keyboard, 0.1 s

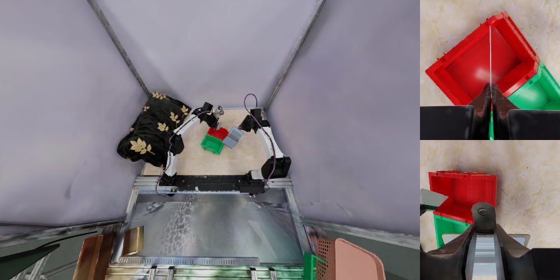R 210 742 524, -16 75 64, 80 48 -36, 20. L 20 802 581, 64 73 22, 44 -12 -89, 0. Camera 972, -3 87 49, 100 4 0

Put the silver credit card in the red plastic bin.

R> x4 L> x1
